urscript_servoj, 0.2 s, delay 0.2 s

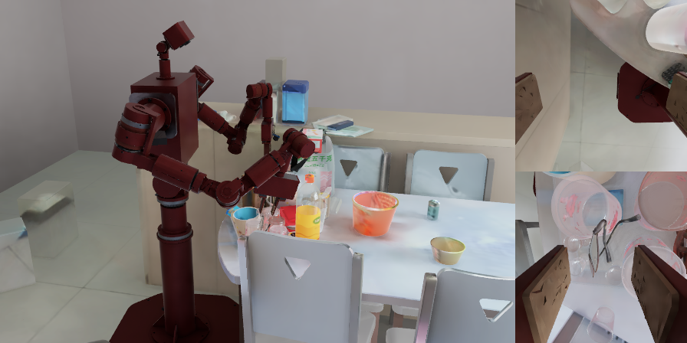R joints 159 -85 -121 -63 54 134 -65, 389 -199 156, -28 7 -96, 93 27 -25, 35. L joints 43 73 -65 -112 -52 140 -52, 337 407 172, 1 -2 -100, 0 -100 2, 74. Camera 530 -1837 897, -10 93 -34, 99 11 0
servoj([2.7830, -1.4832, -2.1175, -1.0929, 0.9344, 2.3308, -1.1395]) # right
rq_move(134) # right
servoj([0.7482, 1.2793, -1.1260, -1.9614, -0.9157, 2.4474, -0.9049]) # left
rq_move(0) # left

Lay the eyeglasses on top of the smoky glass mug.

servoj([2.7249, -1.4827, -2.1436, -1.1092, 0.9201, 2.2833, -1.1493]) # right
rq_move(138) # right
